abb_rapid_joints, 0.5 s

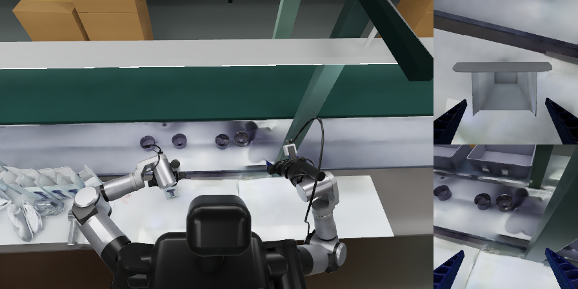R joints -18 -46 -27 -132 -59 90 -81, 439 -313 345, 78 23 -59, 26 -96 -2, 103. L joints -68 61 -56 -113 63 89 8, 416 189 193, 32 9 -94, 25 -97 0, 103. Camera -100 -6 1321, 54 -3 -84, -4 -100 2
T_ROB_R: MoveAbsJ [-18.0,-46.1,-27.0,-131.5,-59.5,90.4,-81.1], vmax, fine, tool0;
T_ROB_R: g_MoveTo 103.4;
T_ROB_L: MoveAbsJ [-67.6,60.7,-56.4,-113.0,62.7,89.0,7.8], vmax, fine, tool0;
T_ROB_L: g_MoveTo 103.4;

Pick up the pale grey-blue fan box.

T_ROB_L: MoveAbsJ [-65.8,60.0,-57.8,-111.3,60.5,86.5,8.8], vmax, fine, tool0;
T_ROB_L: g_MoveTo 90.9;
